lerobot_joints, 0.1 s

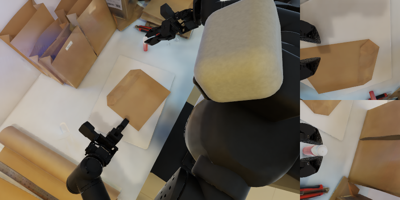R joints 7 -62 18 -110 -51 21 5, 466 -281 98, 68 39 -62, 50 -87 -1, 24. L joints -8 49 -26 -100 85 59 -2, 326 133 32, 12 -68 -72, -25 -72 64, 30. Camera 137 197 949, 15 -24 -96, -84 -54 0
{"right_j1.pos": 6.7, "right_j2.pos": -62.1, "right_j3.pos": 17.7, "right_j4.pos": -109.6, "right_j5.pos": -50.7, "right_j6.pos": 21.4, "right_j7.pos": 4.5, "right_grip.pos": 26, "left_j1.pos": -8.1, "left_j2.pos": 49.5, "left_j3.pos": -26.2, "left_j4.pos": -99.6, "left_j5.pos": 85.3, "left_j6.pos": 59.3, "left_j7.pos": -1.5, "left_grip.pos": 33}

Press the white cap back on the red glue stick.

{"right_j1.pos": 6.6, "right_j2.pos": -61.6, "right_j3.pos": 18.3, "right_j4.pos": -108.8, "right_j5.pos": -49.9, "right_j6.pos": 20.8, "right_j7.pos": 4.9, "right_grip.pos": 0, "left_j1.pos": -8.1, "left_j2.pos": 49.5, "left_j3.pos": -26.2, "left_j4.pos": -99.6, "left_j5.pos": 85.3, "left_j6.pos": 59.3, "left_j7.pos": -1.5, "left_grip.pos": 32}
